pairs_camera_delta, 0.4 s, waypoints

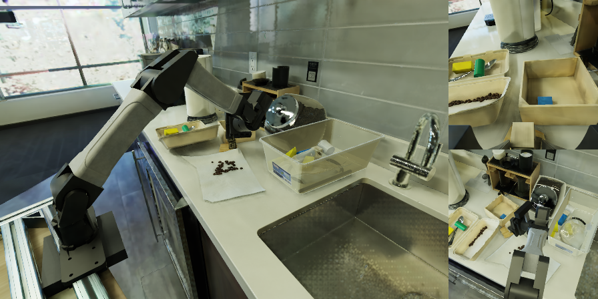R 31 -51 882, -30 -5 95, 95 -7 30, 40. Camera 418, -6 -89 -45

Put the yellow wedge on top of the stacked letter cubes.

position x=+44 y=-76 z=-57 rotation rx=+0.4 ry=+13.0 rz=-0.4 grip=-25
